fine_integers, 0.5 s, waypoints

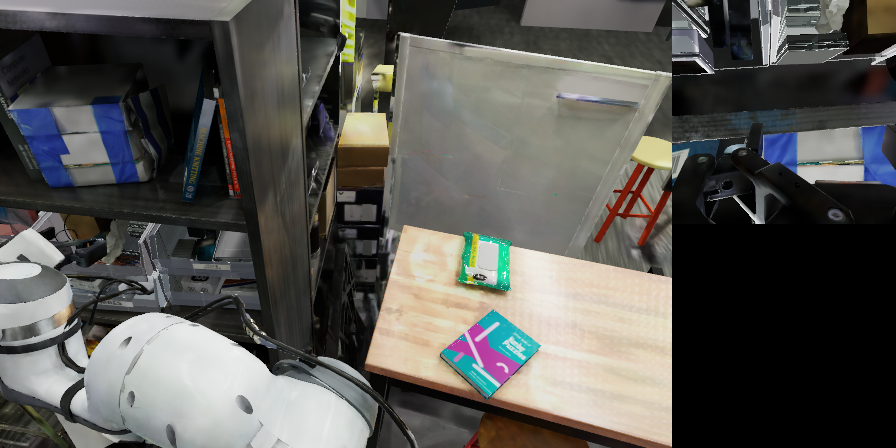R 501 439 509, 92 -11 -37, 16 98 10, 88. Camera -140 39 1052, 75 -9 -66, -12 -99 0
50115,43915,50911,2192,19372,-134,8835

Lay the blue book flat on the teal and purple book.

49195,26542,62625,3662,17116,2271,5301
